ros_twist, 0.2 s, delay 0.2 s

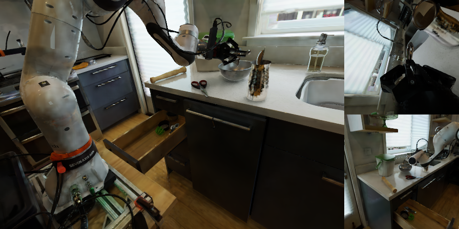R 767 -246 161, 49 -84 -21, -44 -4 -90, 14. Camera -81 -571 368, 60 62 -50, 66 -74 -13

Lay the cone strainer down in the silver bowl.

twist: {linear: {x: 0.000, y: 0.002, z: -0.049}, angular: {x: 0.00, y: 0.00, z: 0.00}}
gripper: {position: 0.000}
